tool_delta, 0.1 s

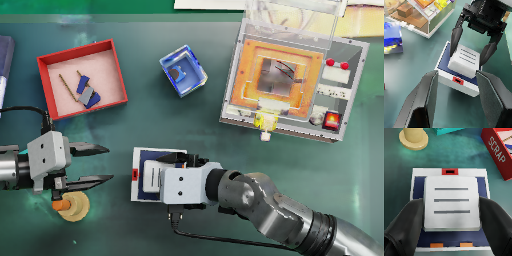R -39 781 38, -79 59 14, 5 -16 99, 50. L -122 723 55, 91 40 12, 21 -18 -96, 37. Camera 859, 1 99 15, 100 -1 0

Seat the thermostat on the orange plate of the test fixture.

R529505456476522475457 L534528510506526480499
